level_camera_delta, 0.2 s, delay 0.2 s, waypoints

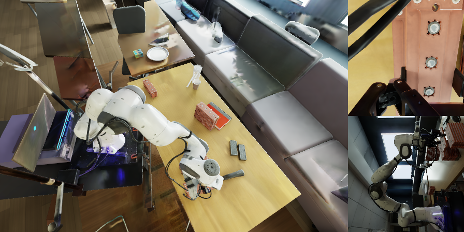R 163 1000 156, 0 100 -3, -30 2 95, 61. Camera 1173, 1 84 54, 100 -1 0

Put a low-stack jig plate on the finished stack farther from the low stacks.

R517510488504500500459
